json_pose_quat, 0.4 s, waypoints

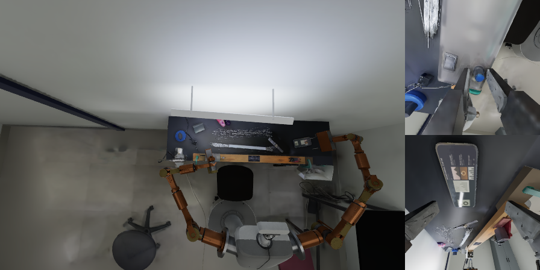R 628 -571 109, -8 32 -94, -98 -21 2, 84. L 466 310 136, 0 0 -100, -97 -26 0, 19. Camera 456 387 1507, 15 -1 -99, 3 -100 2
{"right": {"position": [0.628, -0.571, 0.109], "rotation": [0.099, -0.765, 0.622, 0.135], "gripper": 0.084}, "left": {"position": [0.466, 0.310, 0.136], "rotation": [0.000, -0.793, 0.610, -0.001], "gripper": 0.019}}

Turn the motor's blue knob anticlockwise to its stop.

{"right": {"position": [0.628, -0.572, 0.106], "rotation": [0.096, -0.764, 0.625, 0.134]}, "left": {"position": [0.465, 0.311, 0.135], "rotation": [-0.002, -0.791, 0.612, -0.001], "gripper": 0.007}}
